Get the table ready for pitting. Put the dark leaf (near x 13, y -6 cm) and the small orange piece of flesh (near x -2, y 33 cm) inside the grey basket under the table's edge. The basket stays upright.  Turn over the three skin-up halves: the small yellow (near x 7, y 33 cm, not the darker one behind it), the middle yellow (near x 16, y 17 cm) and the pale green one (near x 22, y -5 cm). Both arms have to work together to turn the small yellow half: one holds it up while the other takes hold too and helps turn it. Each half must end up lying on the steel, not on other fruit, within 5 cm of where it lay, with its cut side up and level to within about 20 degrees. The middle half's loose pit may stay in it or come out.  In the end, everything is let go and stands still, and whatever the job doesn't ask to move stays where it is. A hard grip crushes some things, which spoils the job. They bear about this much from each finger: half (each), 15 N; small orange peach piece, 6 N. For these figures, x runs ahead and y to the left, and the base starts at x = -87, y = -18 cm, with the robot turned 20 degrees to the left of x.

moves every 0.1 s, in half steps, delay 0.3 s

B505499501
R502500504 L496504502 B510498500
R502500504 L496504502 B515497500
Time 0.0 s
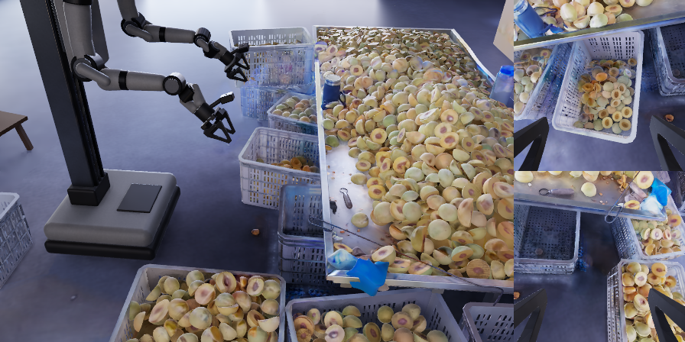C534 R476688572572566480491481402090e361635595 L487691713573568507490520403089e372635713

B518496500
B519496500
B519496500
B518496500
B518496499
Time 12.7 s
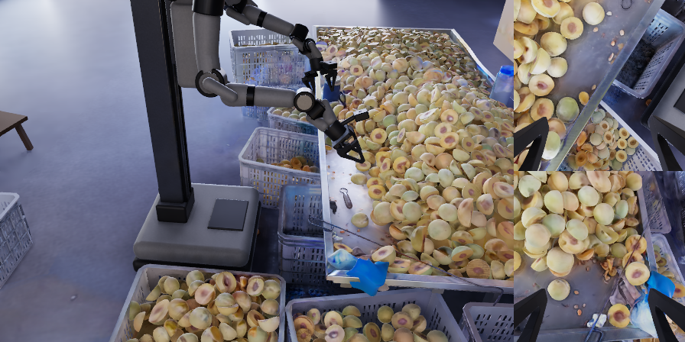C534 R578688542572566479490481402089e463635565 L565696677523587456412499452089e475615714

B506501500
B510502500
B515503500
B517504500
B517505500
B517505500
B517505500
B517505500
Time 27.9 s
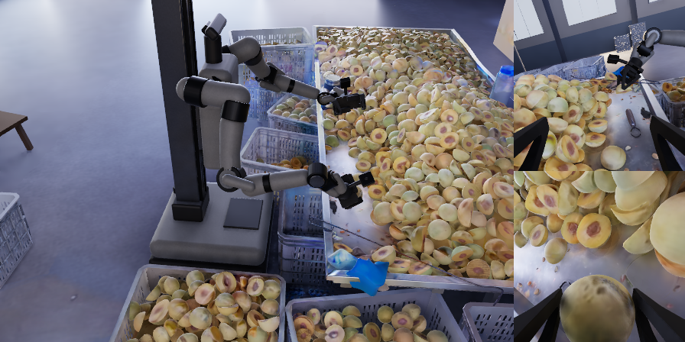C534 R586741569560549563532558425061e476715554 L594707659503489401403523495089e507691712

R503458524540492493500 L490504465495500494500
R503458526538492494500 L490506463495500494500
R503456530538492494500 L490508463497500494500
R504454536540492495500 L492504463497500494500
R505454540540492495500 L492502465497500494500
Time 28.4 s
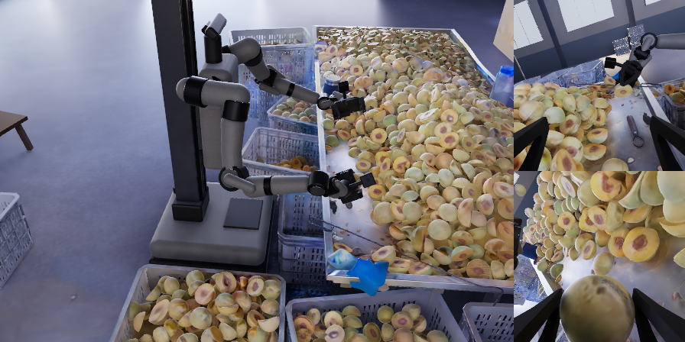C534 R585733576556522580539578451061e478716556 L591708650500486401404527496089e506693711

R503454546540492493500 L490504463497502494500
R504452550540492493500 L490506463495502494500
R502454550540492493500 L490504463495500493500
R502456550540492495500 L490504463495500493500
R500456552540490495500 L490504463497500494500
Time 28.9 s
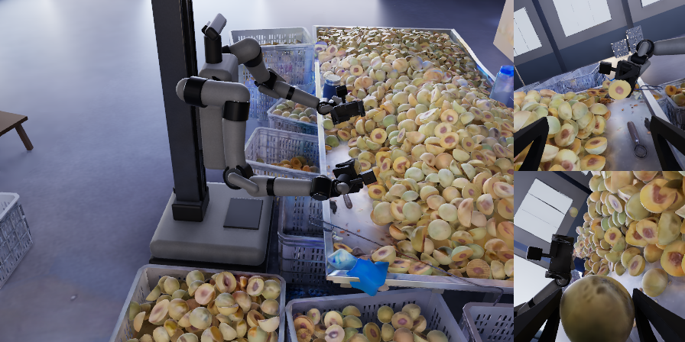C534 R586722586551492586545588482061e481717561 L589708642498484401405531497089e506695708

R500456552540490495500 L492502463497500494500
R500456550540490495500 L492498465497500494500
R500458548540492493500 L494494466495500494500
R499474530526494497500 L495496476
R499480524522496497500 L497496478
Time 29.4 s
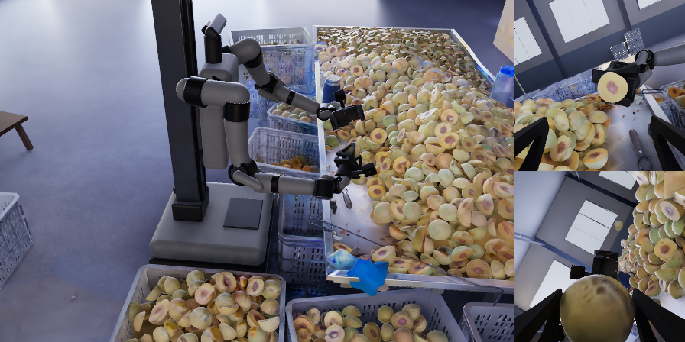C534 R587711598544462581549586515061e485719570 L587708634497482402407536497089e507698705

R501476524522496497500 L500494480
R501474524524496497500 L499494478498500498500
R498480518518496498500 L500494484
R498486514514498498500 L500496482500500498500
R499488512514498498500 L500496484
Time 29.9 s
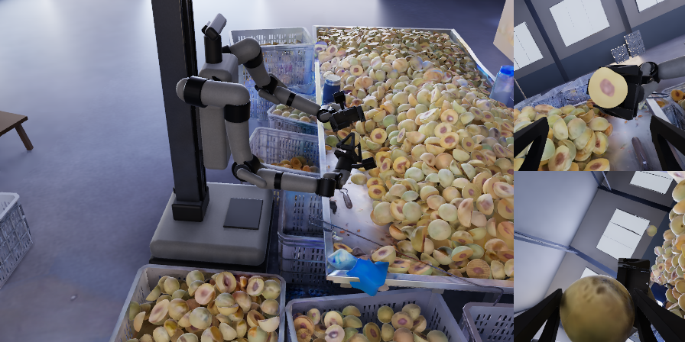C534 R587705606539445574549580534061e487720577 L586707630496480402407537497089e507699704

R500490514514498498500e502500504 L500492484500500496500
R499488512512498499500 L500492484
R499492508508498499500 L500494486
R501496506506500499500 L500496486498500498500
R502496502506500499500 L500494484
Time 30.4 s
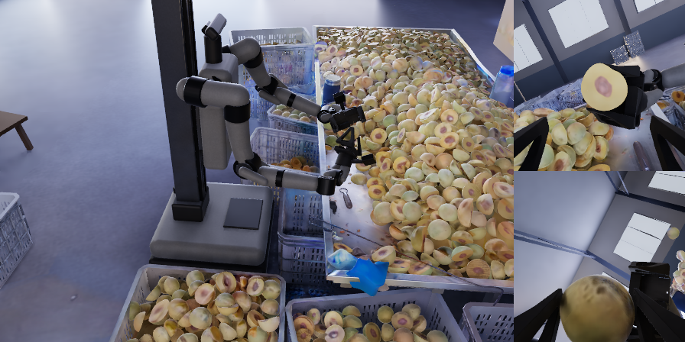C534 R586702611536436568549575544061e488720580 L585706627495480402408539497089e508699703

R502494500 L501496488
R500496500 L501500494
R500494500 L504500496
R500496500 L502500496
R500496500 L502500496
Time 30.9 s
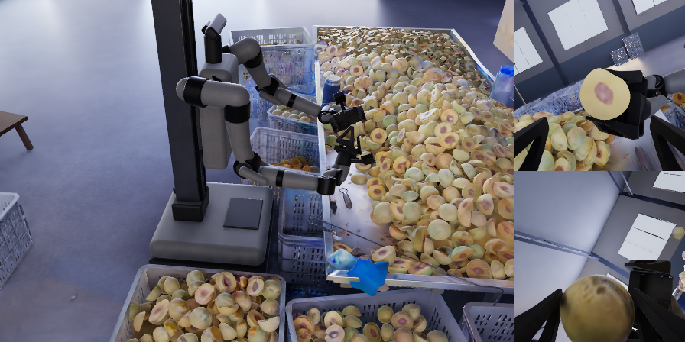C534 R586702611536435567549574546061e488720580 L585705625494480402408539497089e508699702

L502502496
hold
hold
hold
hold
L499500492
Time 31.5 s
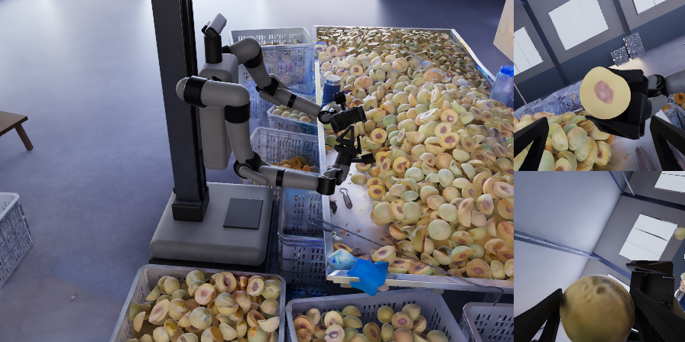C534 R586702611536434566549574546061e488720580 L585705625495480402408539497089e508699702

L498500486
L492496469
L491492457
L495494470
L497494476
L499496474
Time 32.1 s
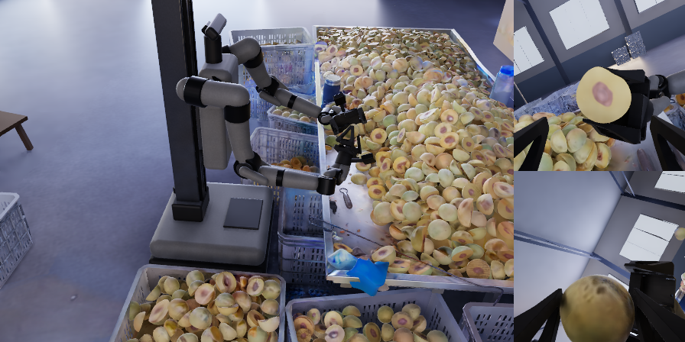C534 R586701611536434566549574546061e488720580 L584705619495480402408540496089e508699701

L495496470
L498494482
L498496486
L500496486
L498496482
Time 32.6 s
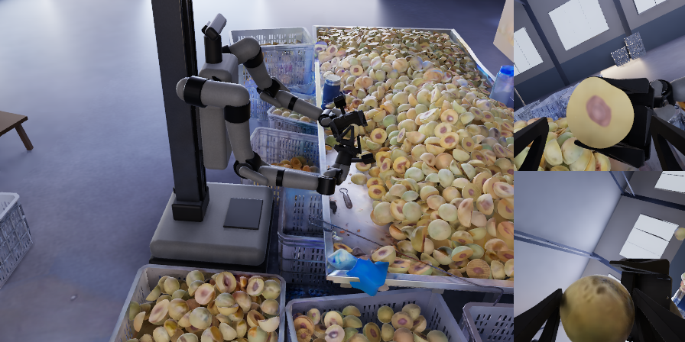C534 R586701611536434566549574546061e488720580 L584704614495479402408540497089e509700699

L498496484
L499496488
L499498488
L501496488
L499498490500500500478
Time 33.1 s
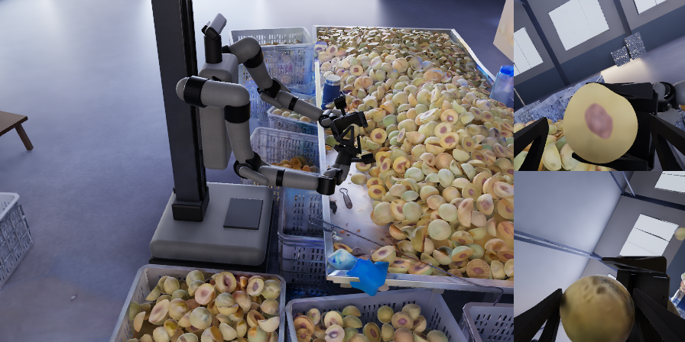C534 R586701611536434566549574546061e488720580 L583703611495479402408540496089e510700698

L500498496500500500478
L500500500500500500489
hold
hold
hold
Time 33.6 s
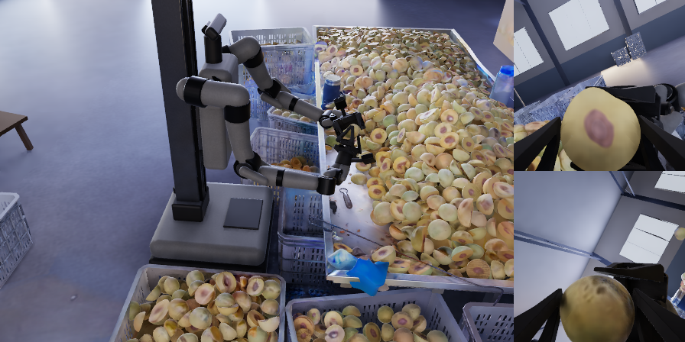C534 R586701611536434566549574546061e488720580 L583703609495479402408540496066e510700697

L500500500500500500494
L500500500500500500494
hold
hold
hold
hold
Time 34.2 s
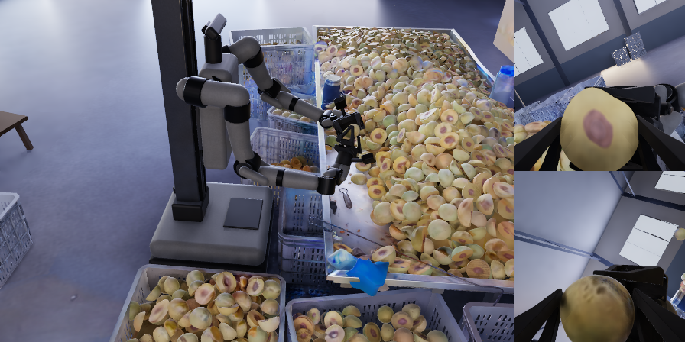C534 R587701611536434566549574546061e488720580 L583703609495479402408540496061e510700697

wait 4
R500502500500500500530 L500500500500500500495
R500500500500500500530 L500500500500500500495
R500502500500500500518 L500500500500500500495
L500500500500500500508
hold
hold
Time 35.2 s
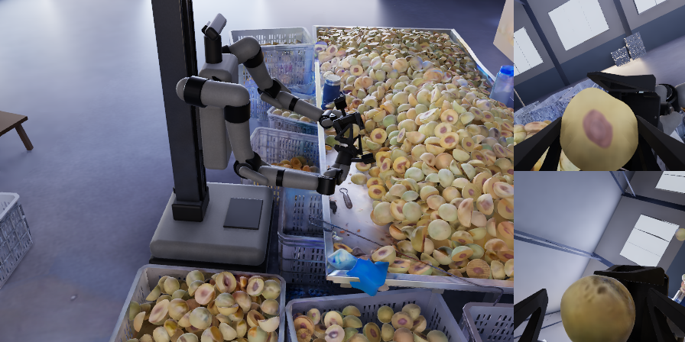C534 R586701611536434566550573547089e488720580 L583703609495479402408540496061e510700697

hold
R500502498
R502502496
R504506485
R507512475
R505512455492502497500
R502510443487504491500
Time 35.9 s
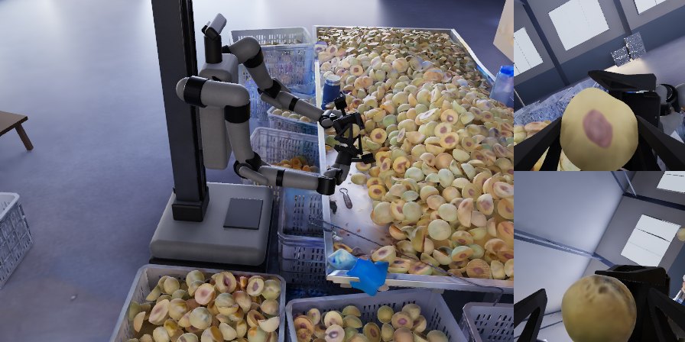C534 R586701610535433565549572548089e488720579 L583703609495479402408540496061e510700697

R496500428480510486500
R488496427474510485500
R490494447481508488500
R488492451481508488500 L500504498502498502500
R485490441476510485500 L501508494507496505500
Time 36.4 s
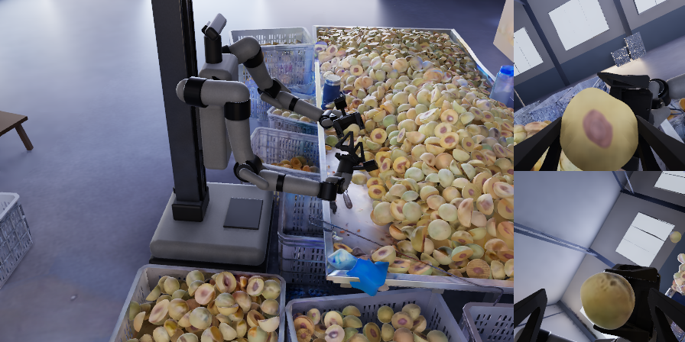C534 R585703597533437571556573538089e488717570 L583703609495479402408540496061e510700698

R486492447478508486500 L500510496506496503500
R487496443479508488500 L504516496513492507500
R483492440476508485500 L505522489518488512500
R486490449480508486500 L501518492515490508500
R487490443478510486500 L503518494517488510500
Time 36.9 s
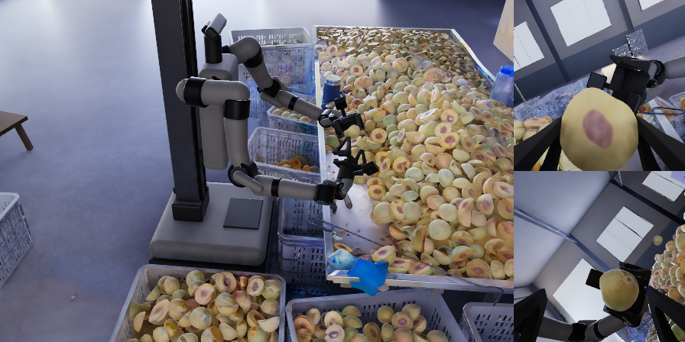C534 R582701584532446578567571522089e484715560 L584704607500483401407535494061e510699700

R483490438476510483500 L505526489522484514500
R486492449480508486500e478476452 L503518490517490508500
R486494445478508486500e478472450 L505518491517488510500
R483494438474510487500 L507524487522484514500
R488496449481508488500 L501516490515490510500
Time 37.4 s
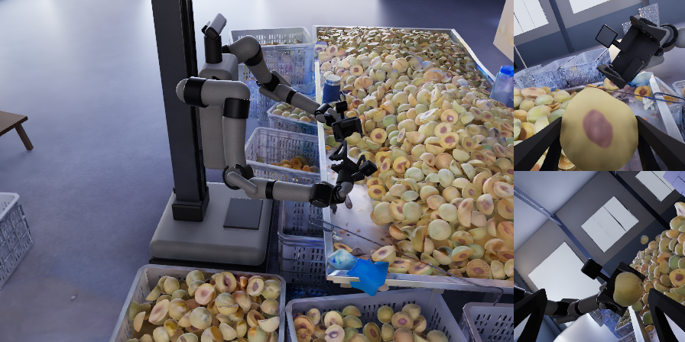C534 R578698569531456584577563504090e480711551 L584708604511499401404526489061e509694705

R490498449478508486500 L507516491517488510500
R490502447474510483500e482472464 L509526487524482515500
R491506437470514481500e477468460 L504524481524482517500
R491508437470514481500 L508522483524480517500
R491510441470512481500 L507526473524480517500
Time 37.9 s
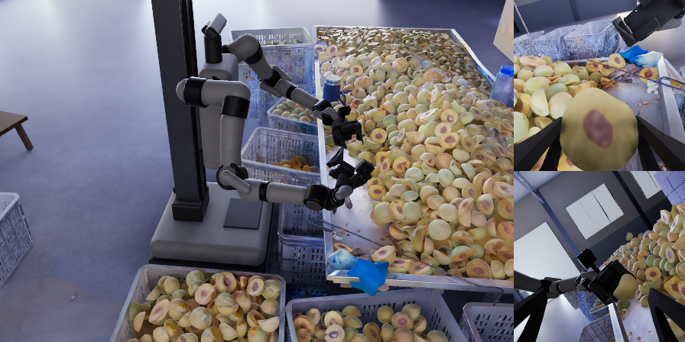C534 R575697557532469590585551487090e476706543 L586715600524519405404516479061e511690706

R493512442470512481500 L501528458522482518500
R494510446474512483500e485474474 L499528440518486516500
R495508452476510485500e485472474 L500532434516486514500
R497508460481508488500 L501532441514488513500
R498506462481508488500 L497532440512490513500
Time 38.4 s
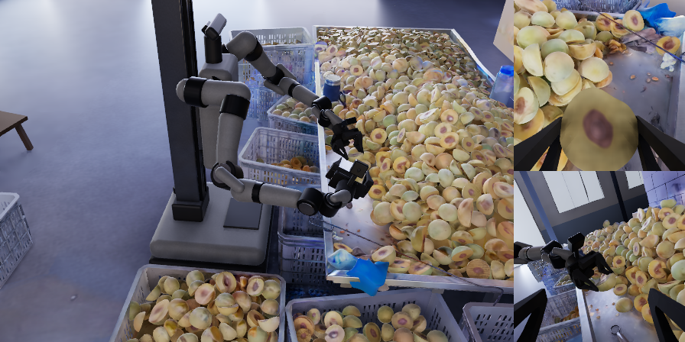C534 R573697543538486592590528467090e472701537 L587724593534545417407508465061e516688700

R496506462481508488500 L501536437514488513500e515524422
R495504460480510486500e490478481 L496538432514488515500e512524412
R497504472487506493500e490474479 L494518450505494507500
R499504476489506495500 L501520458507492507500
R499504476489506491500 L507538455513486511500
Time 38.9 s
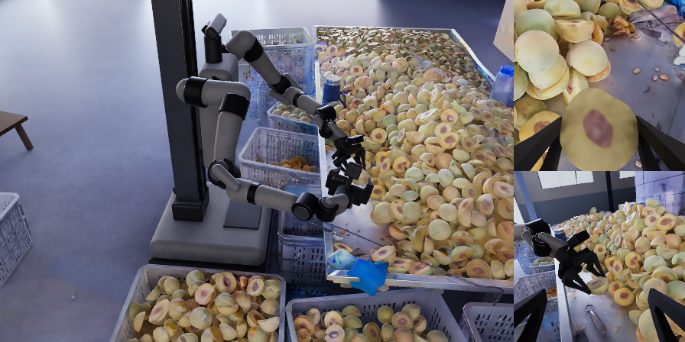C534 R572699534543497590590511458090e471697533 L587734579537560429411503455061e521691682

R498502470487508489500 L500540436516486512500
R500504480491506495500e494480487 L496512448507494507500
R501500488494504497500e494476485 L498516452505494505500
R501502488 L505538457511488509500
R501500488 L501538460511490509500
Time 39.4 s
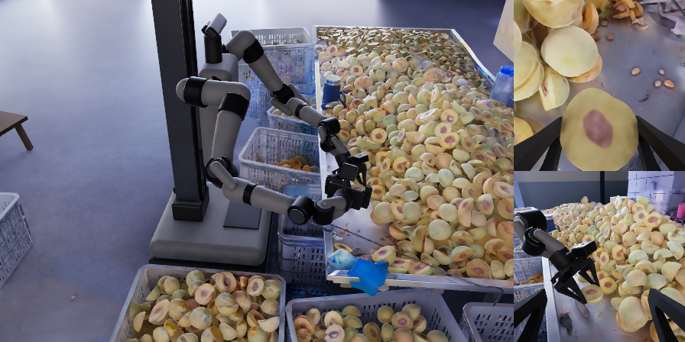C534 R571699528547502588588501453090e469694531 L586742566536570438414500449061e522693664

R501498492 L493526459505496505500
R502496496 L499534472502496504500
R502496498e497482490 L502540486e488508467
R502496498e497480488 L499536492e488514481
R503496492 L493528491
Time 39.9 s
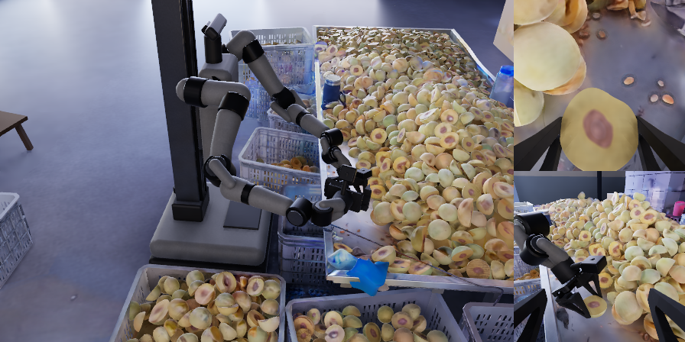C534 R571701527548504588588501452090e468691529 L587751560537577448418501443061e522691650

R503494494 L495520493
L499508492
L501504494
Re497484490 L499500492496502500518
Re497484492 L499500494496502500518
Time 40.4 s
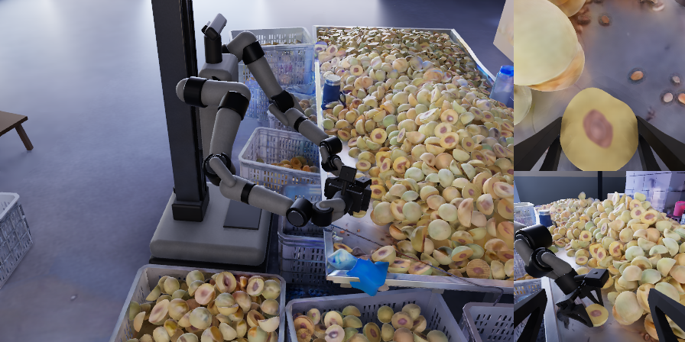C534 R571701527547503588588501453090e468689528 L587758560538577449419501442061e520692646

L500502496498500502510
L500504498
hold
hold
L500486500
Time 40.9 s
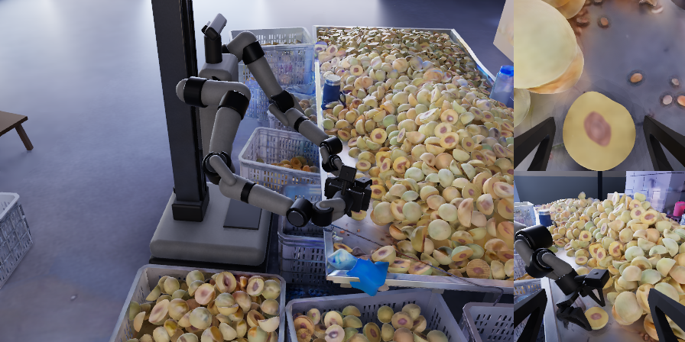C534 R571701527547504588588501453090e468687527 L587757559537577448418500442077e520691646

L500472500
L500476500
L499486510
L494490515
Re497486492 L494492515
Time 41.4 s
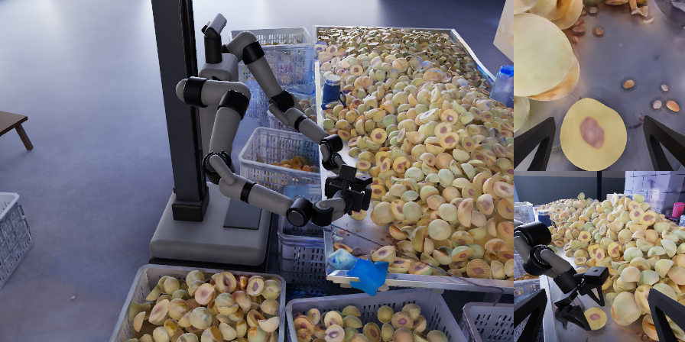C534 R571700527548503588588501452090e468687527 L587752557537575446418499443077e521692647

Re497484492 L493492513e493518513
L495494513e493518511
L495496511
L496498515
L497500512
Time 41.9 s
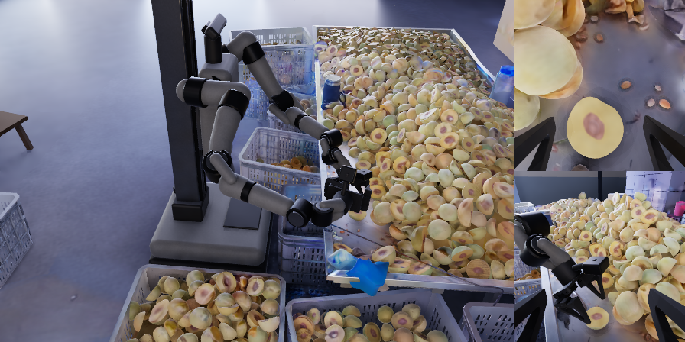C534 R571701527547503588588501453090e468685526 L586748558537576446418499443077e521693649

L497504508
L497506506
L497506506
L497506506
L497506506
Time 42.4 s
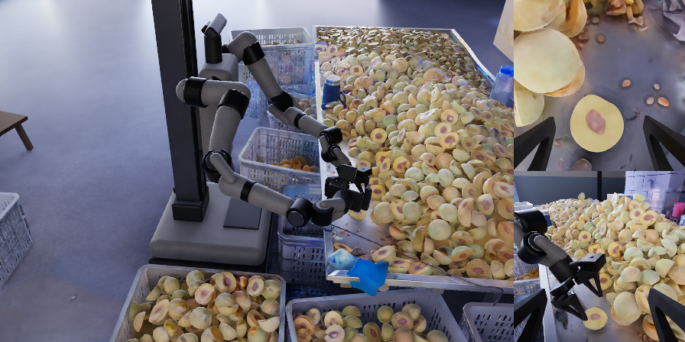C534 R571700527548503588588500452090e468685526 L586747559537576446418500443077e520694650

L498506504
hold
hold
hold
L500498518500498500512
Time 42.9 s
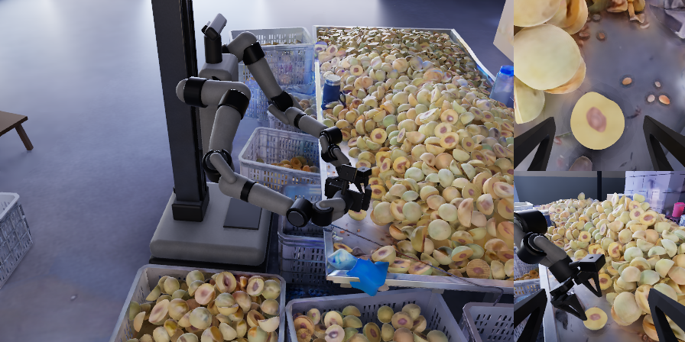C534 R571700527548503588588501452090e468685526 L586748560537576447418500443077e520695652

L502494534500494498512
L505494558500490498507
L502496570500488500500
L507494574500486500500e473546544
L507494574500486500500e466548536
L503496572500486498500
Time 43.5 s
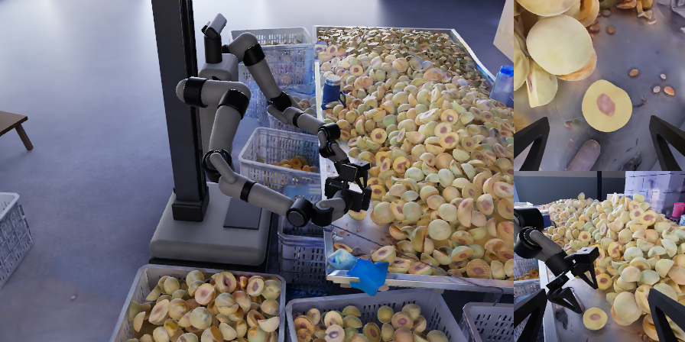C534 R571700527548503588588501452090e468685526 L586745569540576449421500438088e518700658

L503496576500486498500
L506500554500490500500
L506504550500490500500e471530511
L507504560500488500500e461536513
L508506570498488500500
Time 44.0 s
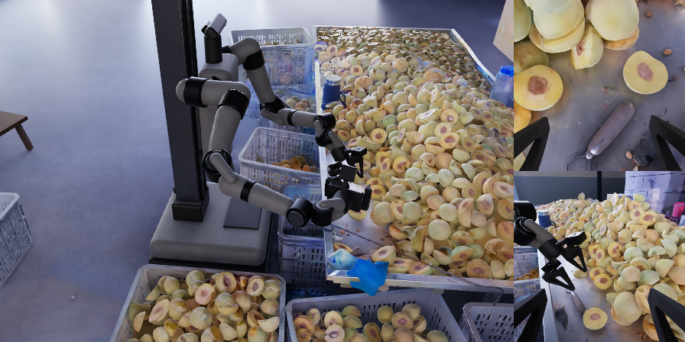C534 R571700527548503588588501452090e468685526 L587743587547575454429501429088e511709668

L503508546498494500500
L508514549500492500500
L511516555498490498500e469524512
L516520571498486498500e465526514
L506522548500490502500
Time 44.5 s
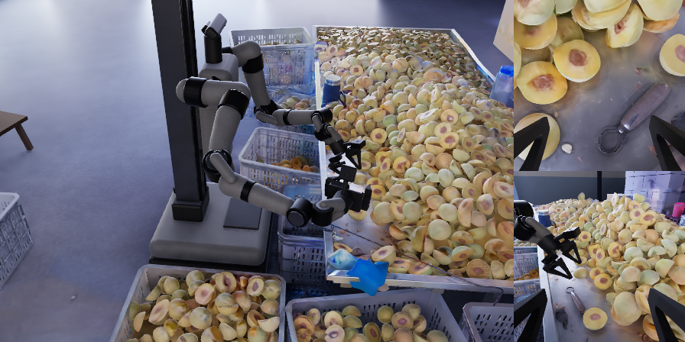C534 R571700527548503588588501452090e468685526 L589744600551575458436500423088e505714673

L505518540500494500500
L511510539498494498500
L513510543498492498500
L508512533498494498500e482512502
L507506521498496498500e484512498
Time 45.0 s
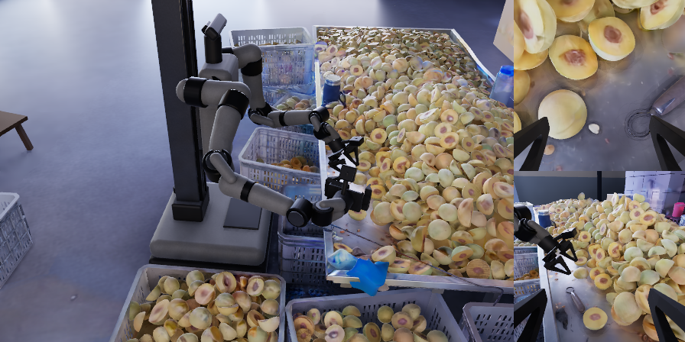C534 R571700527548503588588501452090e468685526 L592748614555575462443500418088e499718676

L508502517
L507500511498498498500
L508498513
L508500515500496498500
L508500513
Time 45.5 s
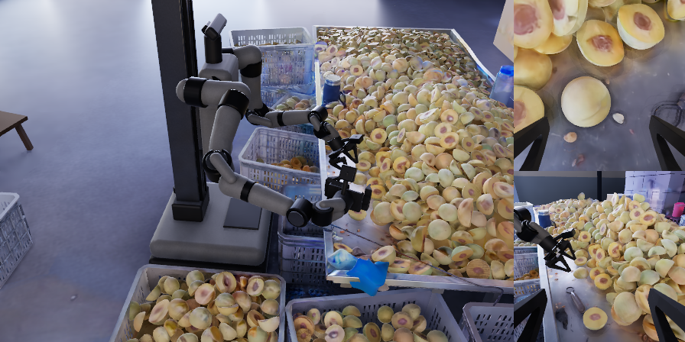C534 R571700527548503588588501452090e468685526 L592750620556575464447499415088e497719678

L508500513
L507500511498498496500
L507498507e494506497
hold
L504496500
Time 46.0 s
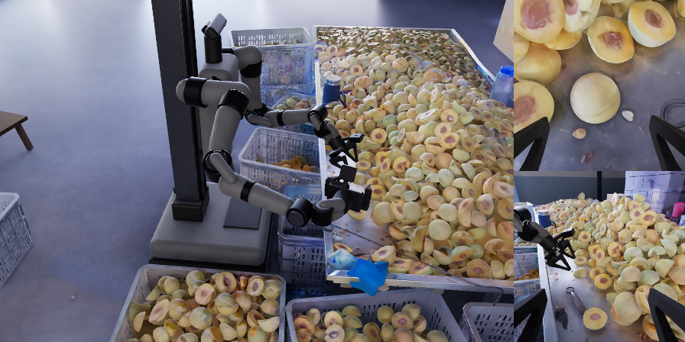C534 R571700527548503588588501452090e468685526 L593751624557574466449500414088e496720679

L506494499
L506494499
L504496500
L504496498
L502498498
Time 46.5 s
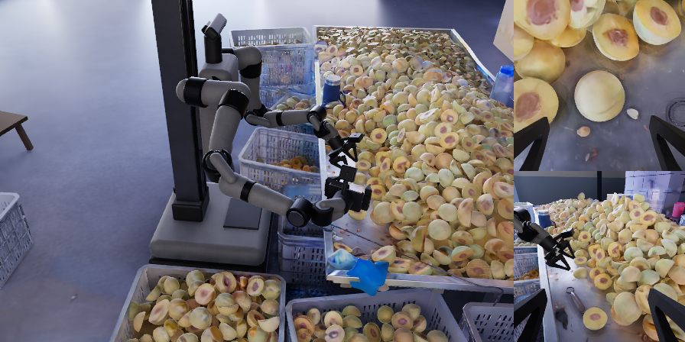C534 R571700527548503588588501452090e468685526 L593752624557574465449500414088e495720679

hold
hold
hold
L502502498500492502490
L502506496502486504490
L499510492503478506494
